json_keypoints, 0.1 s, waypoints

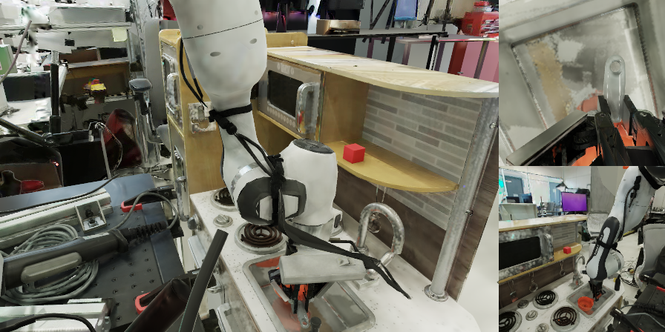R 564 -35 -16, -2 -3 -100, -97 23 1, 18. Camera 295 -485 534, 31 85 -42, 94 -34 0
{"arm": {"points": [566.1, -31.4, 103.9, 582.5, -39.1, -16.2, 545.4, -30.3, -15.8]}}

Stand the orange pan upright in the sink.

{"arm": {"points": [575.1, -32.2, 84.3, 583.9, -38.5, -35.6, 564.4, -34.1, -35.6]}}
